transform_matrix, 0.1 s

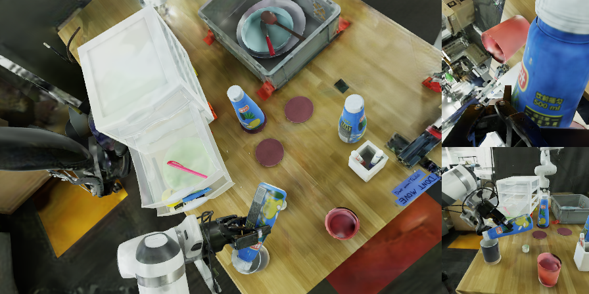R 505 -14 150, 33 -76 -55, 34 64 -69, 66. Camera 467 -203 979, 26 35 -90, 11 -94 -33
matrix: -0.881 0.335 0.334 0.505 -0.045 0.644 -0.764 -0.014 -0.471 -0.688 -0.552 0.150; gripper: 0.066

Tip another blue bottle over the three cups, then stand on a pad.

matrix: -0.873 0.334 0.356 0.517 -0.072 0.634 -0.770 -0.010 -0.483 -0.698 -0.529 0.150; gripper: 0.026
